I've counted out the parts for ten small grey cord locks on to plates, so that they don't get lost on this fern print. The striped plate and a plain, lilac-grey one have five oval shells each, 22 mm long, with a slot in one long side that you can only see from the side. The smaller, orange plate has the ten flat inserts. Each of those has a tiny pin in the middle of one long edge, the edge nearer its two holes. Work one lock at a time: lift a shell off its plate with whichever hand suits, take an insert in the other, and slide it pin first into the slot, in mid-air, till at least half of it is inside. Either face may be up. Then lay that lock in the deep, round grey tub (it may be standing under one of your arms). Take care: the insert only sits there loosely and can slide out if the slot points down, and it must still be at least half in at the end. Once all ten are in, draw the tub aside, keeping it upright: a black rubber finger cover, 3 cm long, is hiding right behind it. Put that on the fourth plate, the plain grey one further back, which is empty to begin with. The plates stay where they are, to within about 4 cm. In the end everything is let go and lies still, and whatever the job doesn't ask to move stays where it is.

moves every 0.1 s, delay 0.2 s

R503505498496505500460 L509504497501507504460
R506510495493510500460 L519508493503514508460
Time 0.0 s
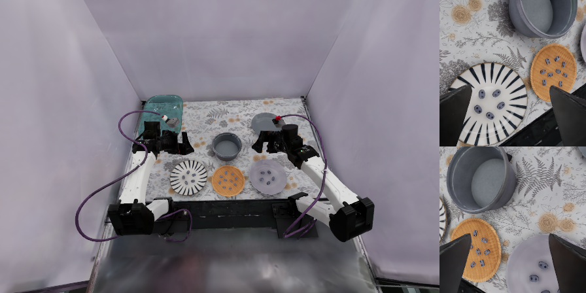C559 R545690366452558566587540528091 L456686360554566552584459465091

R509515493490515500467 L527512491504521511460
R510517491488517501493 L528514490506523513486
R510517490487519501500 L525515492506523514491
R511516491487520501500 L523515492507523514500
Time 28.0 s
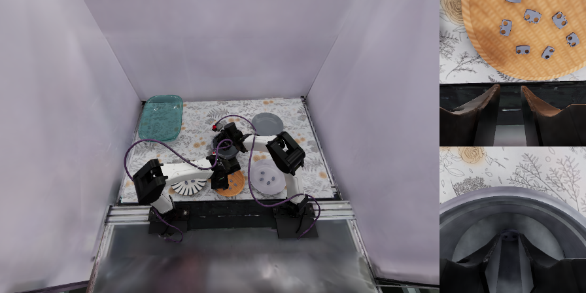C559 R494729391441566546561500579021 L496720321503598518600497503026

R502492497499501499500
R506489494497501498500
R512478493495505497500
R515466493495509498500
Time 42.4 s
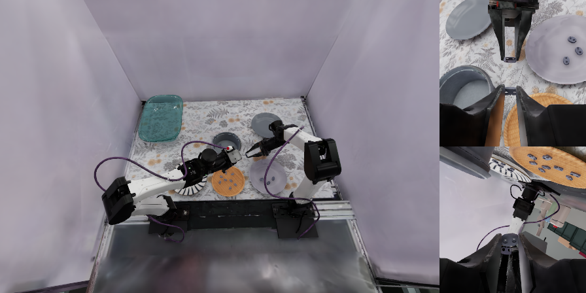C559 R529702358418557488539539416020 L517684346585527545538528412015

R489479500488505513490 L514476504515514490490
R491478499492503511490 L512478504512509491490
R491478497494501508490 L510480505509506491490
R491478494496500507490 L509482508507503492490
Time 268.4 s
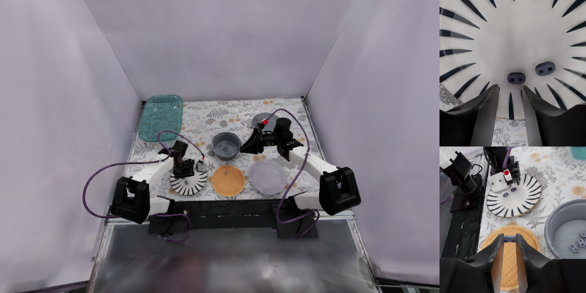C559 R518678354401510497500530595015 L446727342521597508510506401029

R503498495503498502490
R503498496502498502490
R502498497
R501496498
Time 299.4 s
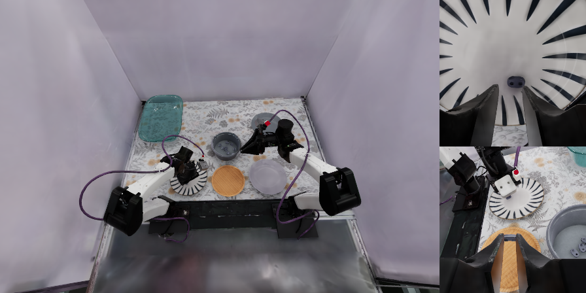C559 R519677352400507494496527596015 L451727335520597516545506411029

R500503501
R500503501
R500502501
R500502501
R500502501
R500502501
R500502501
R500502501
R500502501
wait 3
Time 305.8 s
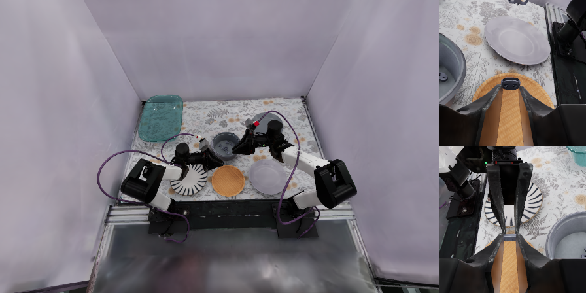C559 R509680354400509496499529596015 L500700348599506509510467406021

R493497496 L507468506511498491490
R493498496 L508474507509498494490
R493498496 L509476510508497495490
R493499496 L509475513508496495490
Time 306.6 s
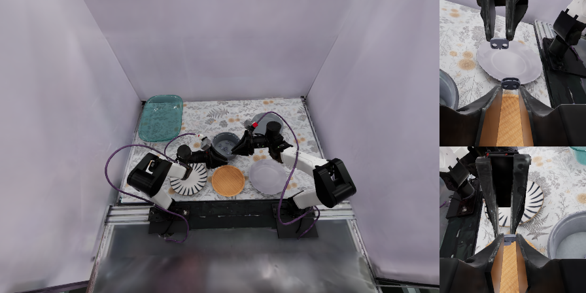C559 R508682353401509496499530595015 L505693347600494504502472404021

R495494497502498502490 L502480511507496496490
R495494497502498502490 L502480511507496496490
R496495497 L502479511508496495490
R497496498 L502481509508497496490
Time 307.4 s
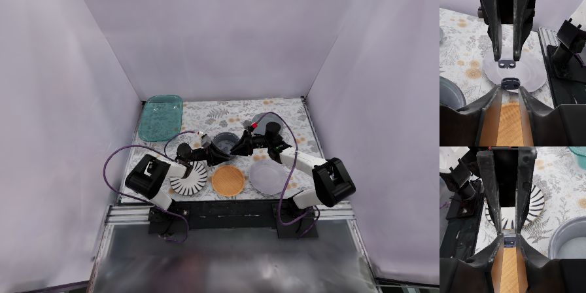C559 R507681353400508495497528596015 L506689349599491507505476403021

hold
hold
hold
L500502500
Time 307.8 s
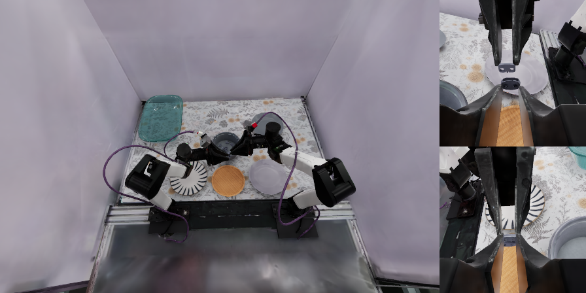C559 R507681353400508495497528596015 L506688350599490507505478403021

L500503500
L500503500
L500503500
L500502500
L500502500
L500502499
L500502499
L500502499
L500502500
L500502500
R499501499 L500502500
R498503498 L500502499
R498505497
R498507497
R499508498
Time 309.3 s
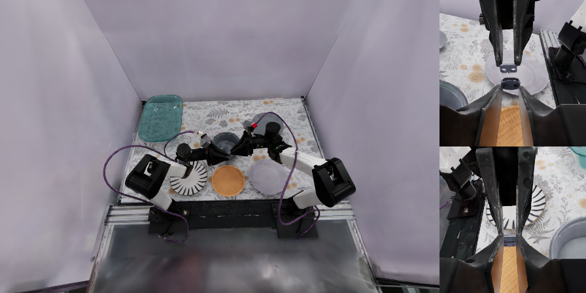C559 R507681352400508494496528596015 L506688350599490507505478402021

R500510499
R500512498
R500514498
R500513498
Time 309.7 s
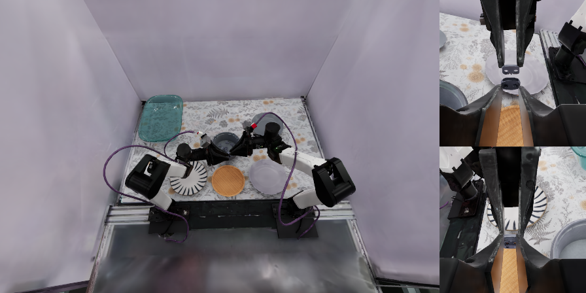C559 R506681352400507493495527596015 L506688350599490507505478403021

R500511499
R500509500
R500508499
R500508500
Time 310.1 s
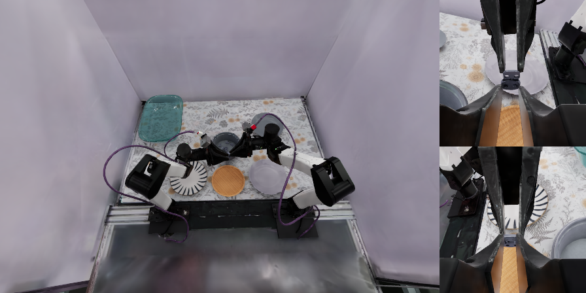C559 R506682351401507493495528596015 L506688350599490507505478403021

R500509500
R500507500
R499506500
R499505500
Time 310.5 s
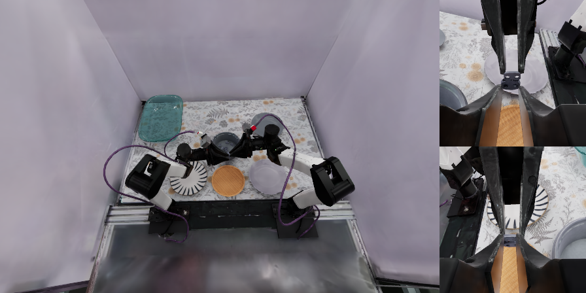C559 R506683351401507493495527596015 L506688350599491507505477403021

R500504500 L500498500
R500504500 L500498500
R500504500 L500497500
R500504500 L500497501
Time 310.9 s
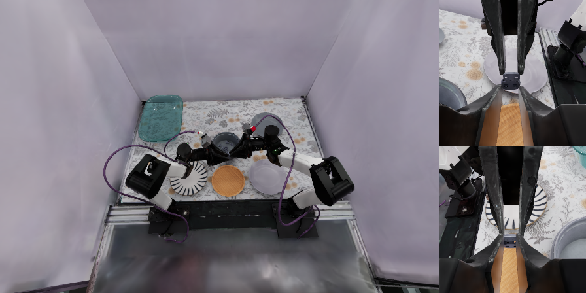C559 R506684351400507494496526596015 L506689350599491507505477403021

R500503500 L500498501
R501503500 L500497501
R501503500 L500497500
R501503499 L500497500
R501503499 L500497501
R501503499 L500497501
R501503499 L500497501
R501502499 L500497500
R500502499 L500497500
R501502499 L500497500
R501502500 L500497501
R501502500 L500497501
R501502500 L500497500
R501502500 L500497500
R502501500 L500497500
R504500501 L500497501
R505500501 L500497501
R505499500500501500490 L500497501
R505499500 L500497500
R505499501 L500498500
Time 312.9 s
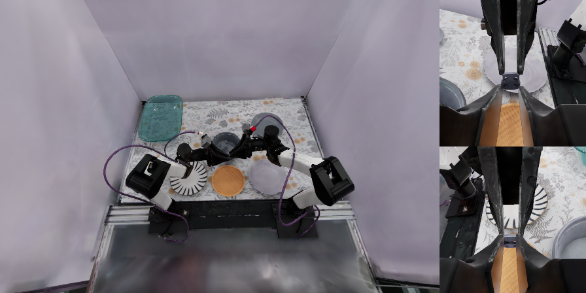C559 R506684351400507494496527596015 L506689349599491507505476403021

R505500502
R506500502
R505500502
R505500502
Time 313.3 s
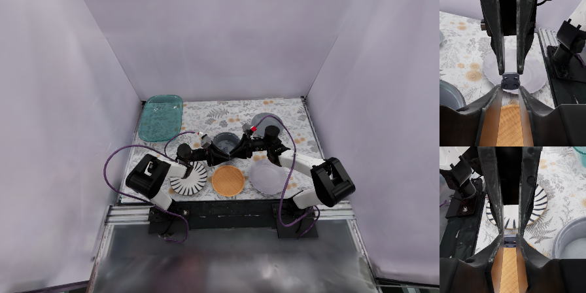C559 R506683351400507494496527596015 L507688349599491506504478403021

R505500502
R505500502
R505501502
R505500502
R505500502
R505500502
R506500502
R506501502499501499490
R507501502
R506501501
R505499502 L500502501
R505499502 L500502501
R504500502 L499502502
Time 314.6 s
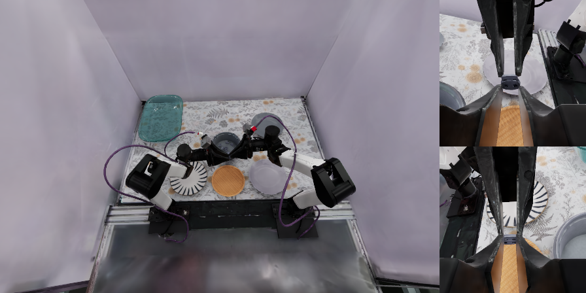C559 R506684351400508495497529596015 L507688349599490506504479402021

R503501501 L500502501
R501501501 L500502501
R500501501 L499502501
R499501501502499501490 L499502502
R498501501 L499502501
R498500501 L500502501
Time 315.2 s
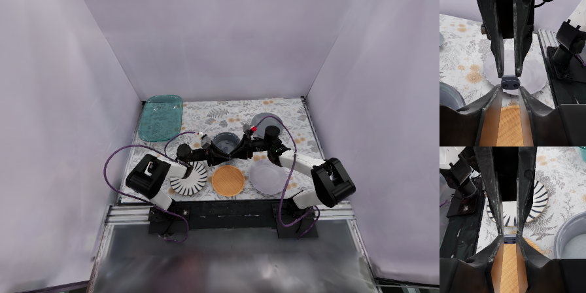C559 R507684350400508495497529596015 L507688349599490506504479402021

R498500501 L500501501
R498499502
R498499502
R498499502
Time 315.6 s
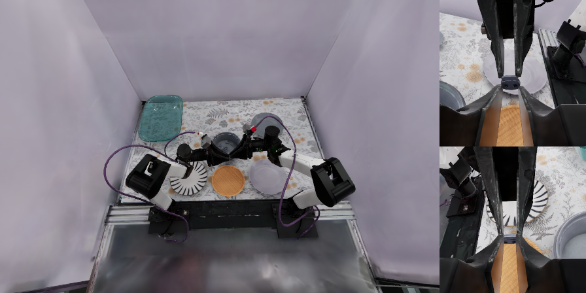C559 R506685351400508495497529596015 L507688349599490506504478403021

R499498502
R499498502
R499497501
R499497501
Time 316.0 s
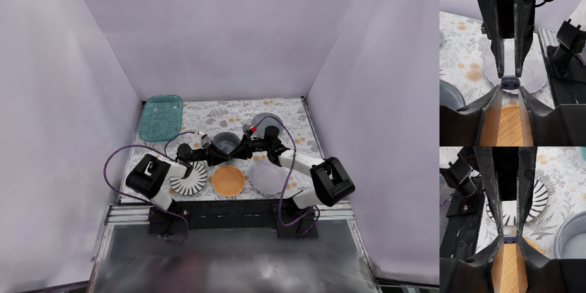C559 R506685351400508495497530596015 L507688349599491506504477403021

R499497501
R499497501
R499497500
R500497500
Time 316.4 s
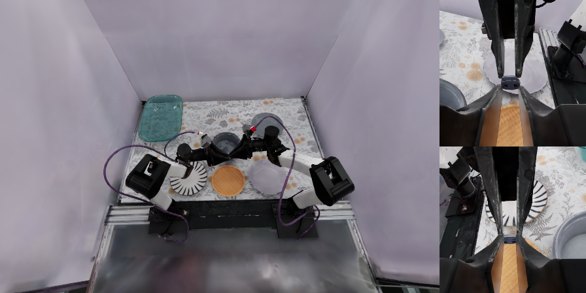C559 R506685351400508495497529596015 L507688349599491507505477403021

R500498500
hold
hold
hold
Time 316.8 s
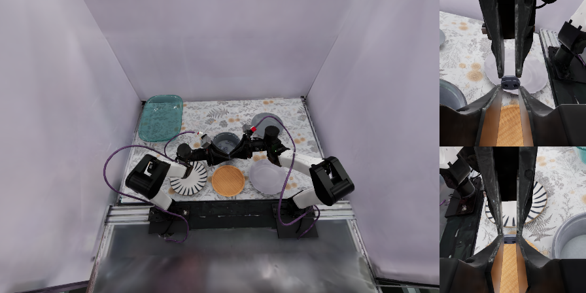C559 R506685351400508495497528596015 L506688349599491507505477403021

R500499501501499500514
R500499501500499500513
R501498501501500500512
R502495501 L500504499
R502495501 L496517500495503508490
R502495501 L491529500493506515490
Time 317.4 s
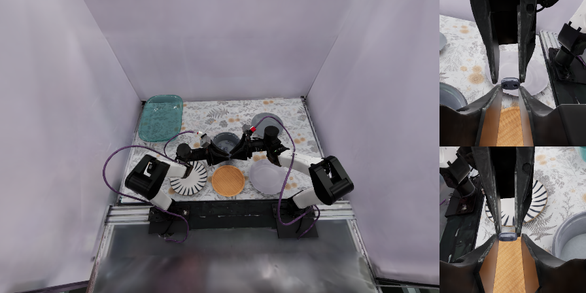C559 R506686351400508494497529596027 L507687350599490507505479402021

R501494500 L486538505491505521490
R501493500 L480545510490503525490
R514492507503500499500 L482539516492502526490
R527492514503501496500 L485532520494501526490
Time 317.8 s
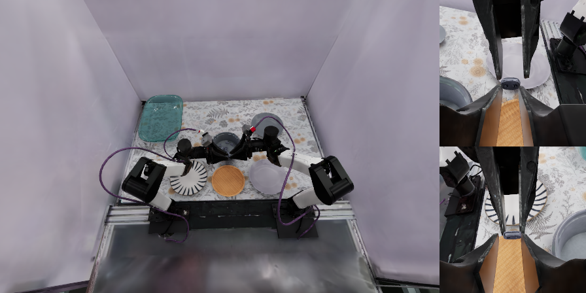C559 R506686351401509495498529596027 L505689352600499504504481402021

R527490516504501496500 L489525510494503521490
R529489521505501495500 L491522508495503521490
R529493520505499494500 L492523510495503522490
R527496517504499495500 L493521509495502519490
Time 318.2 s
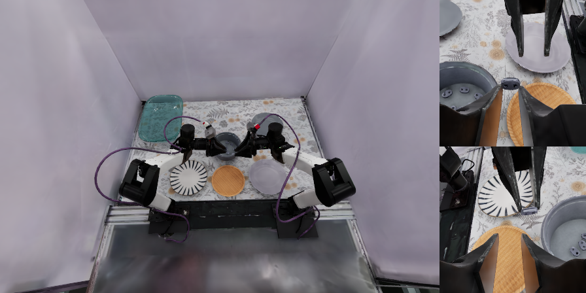C559 R513687356401513498502529596027 L503690361598517506508486401021

R527502521504500494500 L496525512494502520490
R525509522502499493500 L497533510492502522490
R521509521501499493500 L498531508492503520490
R522510525502500493500 L499530510494503521490
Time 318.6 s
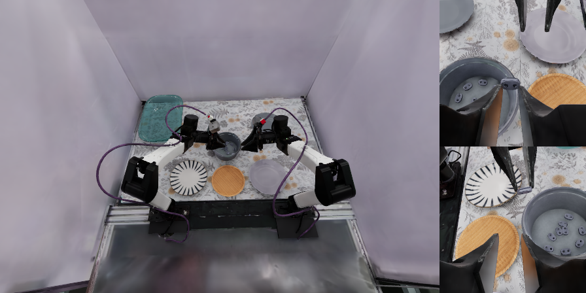C559 R521686363402519502506523597027 L503689368595531508510493401020

R522511525503500492500 L500533509494504522490
R518509522503501494500 L499532506493503519490
R519511527503502492500 L499537507494503520490
R519513529503503491500 L497541506493502522490
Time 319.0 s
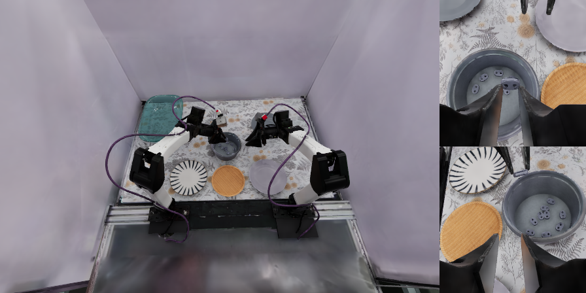C559 R527689372404527504510521597027 L505691376588546508510498401020

R516508528503502493500 L498535504494502519490
R517510532503503492500 L499539503494503520490
R517512533503504491500 L497544501494502522490
R513508528503503493500 L496539499494502518490
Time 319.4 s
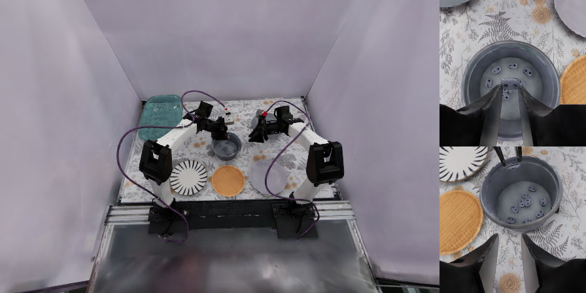C559 R532694380406534507513518597027 L506696382580560509510501400020

R514510532504504492500 L498543498494502519490
R514511534504504491500 L498546497494502520490
R513511541505505490500 L509547500496504517490
R512513542504505489500 L515551498496505513490
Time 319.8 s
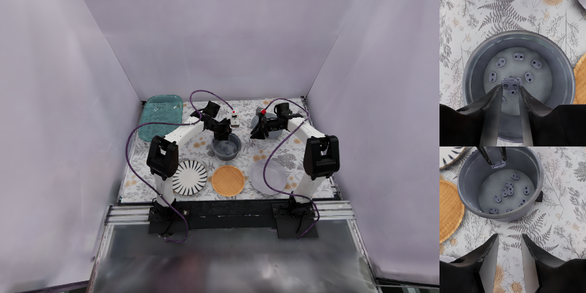C559 R535698387409541510517514597027 L508703385570571509508504400020

R510509530503504492500 L509543492495504509490
R507507526503504493500 L502541491494503507490
R505505523503504494500 L499536492494501504490
R504503523503503495500 L497536491494501504490
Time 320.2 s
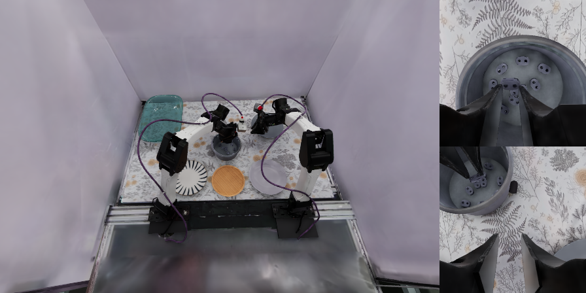C559 R537702398414549514522509597027 L513713386562578507504506400020

R501503524503503495500 L496540488492501504490
R499503522502503496500 L494541485491501505490
R499502520502502496500 L494539485490501505490
R498500516502502498500 L494534485491501504490
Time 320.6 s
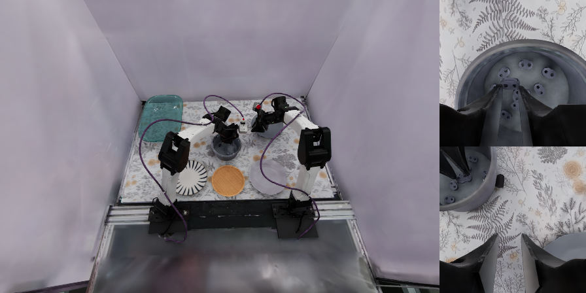C559 R538705403417553518525506597027 L513716388561579508503507400020

R496499514502501498500 L493532485491501504490
R495498512 L493532484491501504490
R494498514502501498500 L493532484491501504490
R494498513 L493532483490501504490
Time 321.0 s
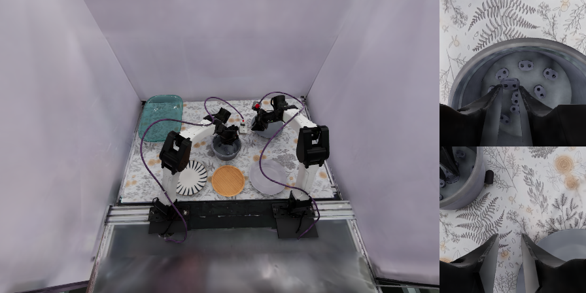C559 R539706406419556520527504596027 L513719388561579507504507400020

R496499512 L493533483490501504490
R497498512501501499500 L493532483490501504490
R498497511 L493531483490501504490
R498497508 L493529483490501504490
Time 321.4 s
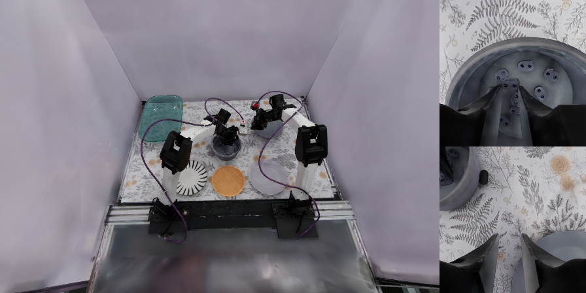C559 R539707408421557521527503596027 L513721388560579507504506400020

R497496506 L493527483491501504490
R497496505 L493526483491501504490
R497496505 L493526483491501504490
R497496504 L493526483491501504490
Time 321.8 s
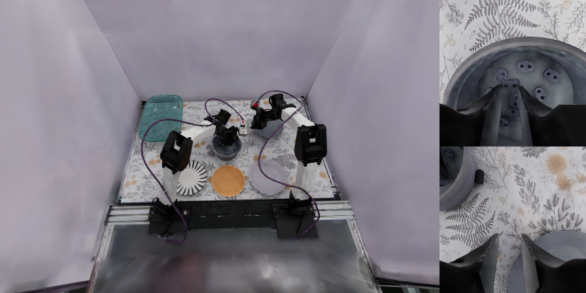C559 R539707410421558521528502596027 L513722387560580507504506400020

R497497503 L493524485491501504490
R497498501 L496516488493501502490
R498499500 L498505492496501501490
L500498494
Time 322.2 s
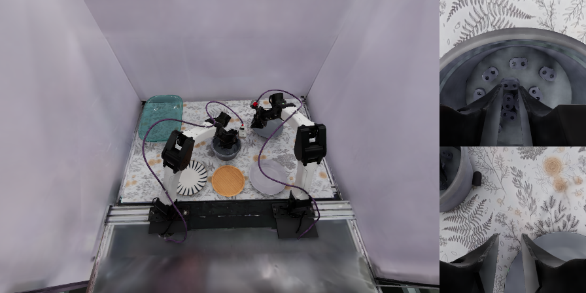C559 R539707411421557522528501596027 L512728385557582503503501400020

L501496496
L501496498
L501496499
L501496500
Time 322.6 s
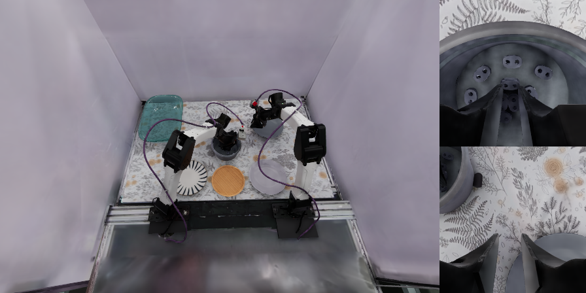C559 R538706411421557522528502596027 L511729383556583500503498400020

L501496501
L501496501
L501496501
L501496501
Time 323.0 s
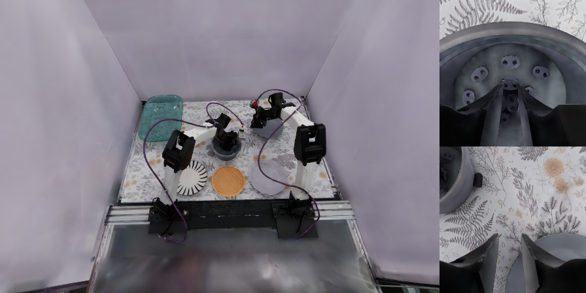C559 R538706411421557522528502596027 L511729383557582499503497400020

L501496501
L501497501
L501497501
L501497501
L501497501
L501497501
L500497501
L500497502501500499514
L500497502501500499509
L500497501500500499508
L500497501
L493493497498499504472
L485487493497499508472
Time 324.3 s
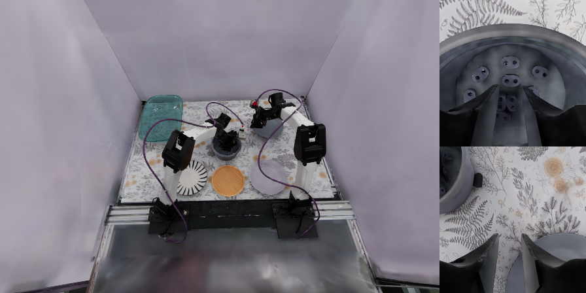C559 R538706411421557522528502596027 L511728383557582500502498400029

L482479495499501515483
L481472502502502521500
L479475506504503526500
L473488503503503530500
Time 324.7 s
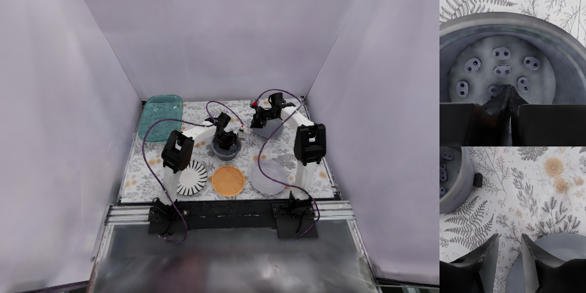C559 R538706411421557522528502596027 L509725381552585497502496400000

L464511497499503534500
L459527496497502537500
L460535497496502537500
L465532499498502535500
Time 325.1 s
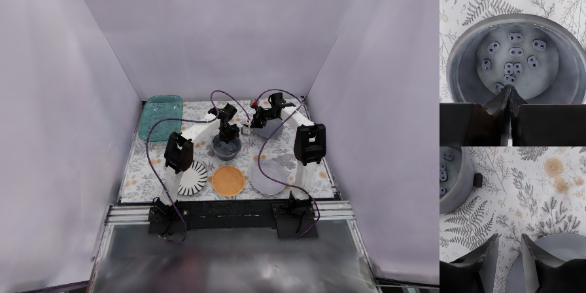C559 R538706411421557522528502596027 L508713384540592503498504400000

L469531500499503532500
L470531499499503530500
L470525500498502523500
L470519502499501517500
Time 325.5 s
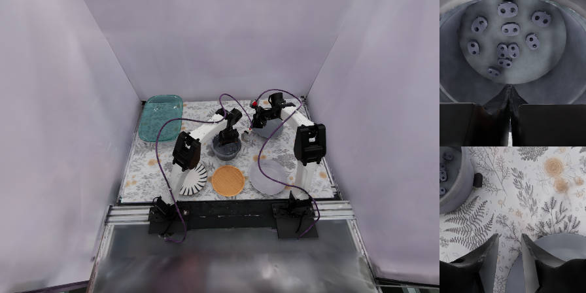C559 R538706411421557522528502596027 L500720383511599501494501400000

L472513503499500511500
L473511502499500509500
L473509503499499507500
L475503507501499506500
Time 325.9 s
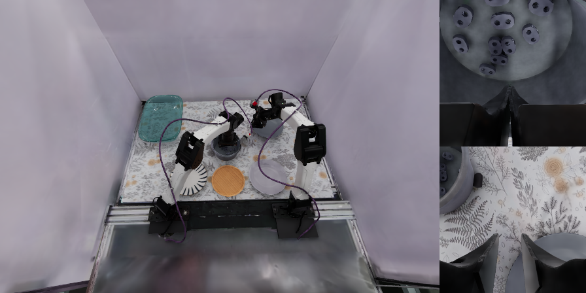C559 R538706411421557522528502596027 L496724382499600499491499400000

L477498508502499504500
L477496509503499504500
L475497507502499504500
L473499508502499504500
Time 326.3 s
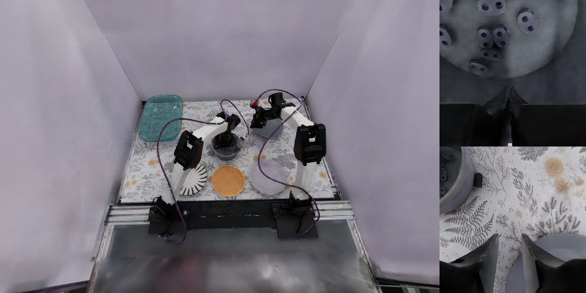C559 R538706411421557522528502596027 L492726382497600497491497400000

L471500507502499504500
L469501507502499504500
L469500507502499504500
L470499508502500504500
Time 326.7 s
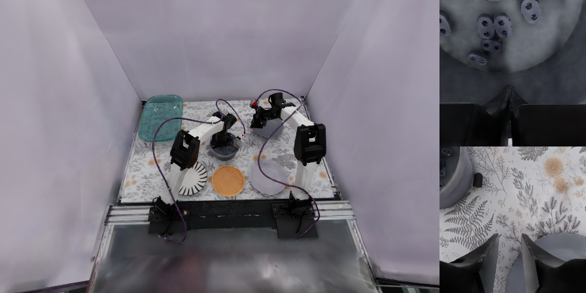C559 R538706411421557522528502596027 L488726382497600498492497400000

L471499508502500504500
L470500507501500505500
L470500507501500505500
L470501506501500505500
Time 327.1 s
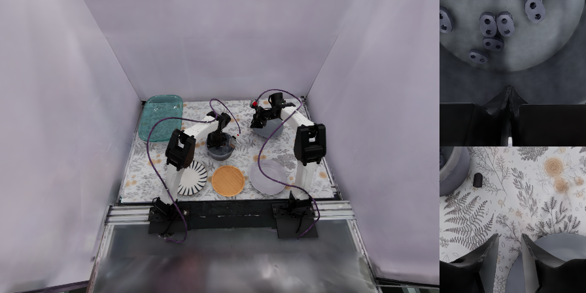C559 R538706411421557522528502596027 L481725383498600498492498400000

L475501505501499505500
L477501504501499505500
L479500505501499504500
L478501504500500505500
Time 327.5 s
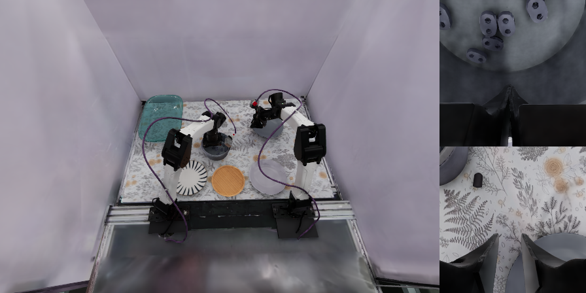C559 R538706411421557522528502596027 L476725384498600498492498400000

L479500504500499505500
L479501503500499505500
L479501502500499505500
L479501502500499505500
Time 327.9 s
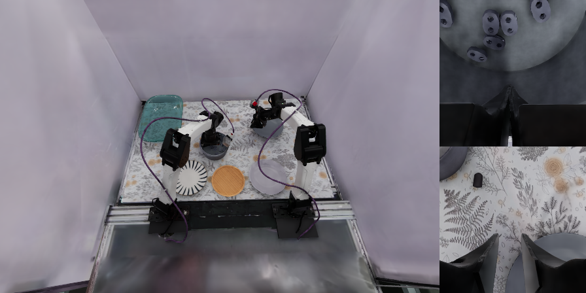C559 R538706411421557522528502596027 L473725384498600498491498400000

L481500503501499505500
L484501502501499505500
L486501501501499505500
L487501502500499505500
